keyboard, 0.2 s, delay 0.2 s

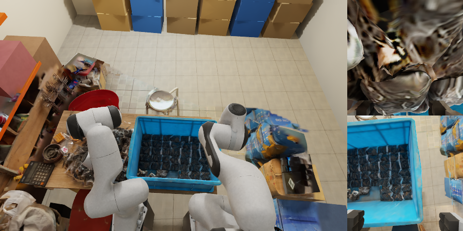R 253 903 422, -2 100 0, 99 2 -16, 78. L -315 1334 352, 60 78 -18, 37 -7 92, 55. Camera 1382, 2 85 53, 100 -3 0

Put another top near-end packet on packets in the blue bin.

L> r1 w1
